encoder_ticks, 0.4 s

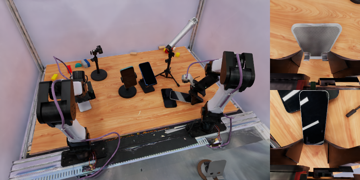R joints -23 78 35 -46 -33 -88, 198 -326 18, 23 49 -84, 90 -43 0, 71. L joints -6 77 34 -9 -12 -13, 303 299 44, 62 14 -77, 21 -98 -1, 85. Camera -403 163 779, 69 -16 -70, -23 -97 0
1782,2941,2449,1528,1667,1045,71,1980,2919,2438,1942,1914,1895,85

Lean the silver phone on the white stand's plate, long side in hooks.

1782,2941,2449,1528,1667,1045,30,1977,2910,2436,1968,1911,1894,85
